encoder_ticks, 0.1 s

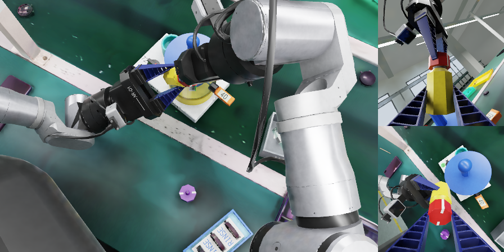R joints -93 -15 49 -58 -91 84 -96, 388 158 269, -12 51 -85, 89 -33 -32, 38. L joints -12 43 -55 -73 -134 79 -39, 382 189 223, 72 -44 53, -4 -80 -60, 42. Camera 188 -68 869, 21 24 -95, 75 -66 0
995,1878,2601,1389,1013,3001,958,38,1912,2541,1423,1212,518,2942,1600,42

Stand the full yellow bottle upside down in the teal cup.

995,1871,2598,1379,1009,3008,960,26,1912,2541,1423,1212,518,2942,1600,30
